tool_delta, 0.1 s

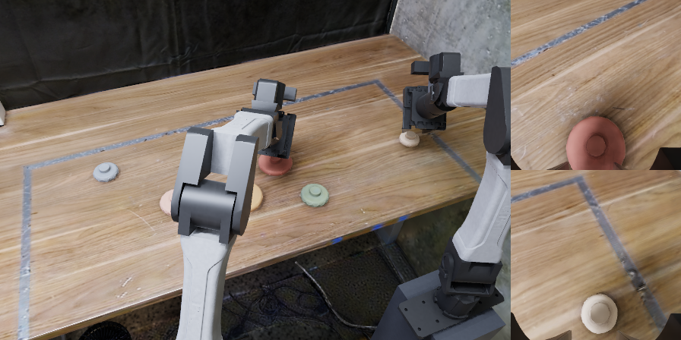R 404 684 798, 4 74 67, 100 0 -7, 48. L 38 681 710, 17 70 69, 97 0 -24, 48. Camera 746, 0 72 69, 100 0 0

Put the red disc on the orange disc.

R500500500500500500499 L507502514500500500502
